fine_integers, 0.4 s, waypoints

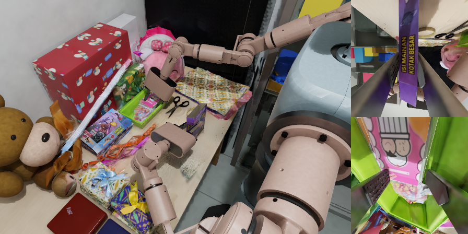R 645 -105 39, 31 21 -93, -95 3 -32, 66. L 369 -45 112, -2 -95 -32, 100 -2 -1, 27. Camera 66 505 860, 38 -55 -74, -82 -57 0
64463,-10519,3911,-19582,19411,-1038,6557,36861,-4496,11239,14637,14355,-10568,2701

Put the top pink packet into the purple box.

63963,-10518,4027,-19448,19215,-1331,8194,36869,-4487,11231,14631,14363,-10569,2431
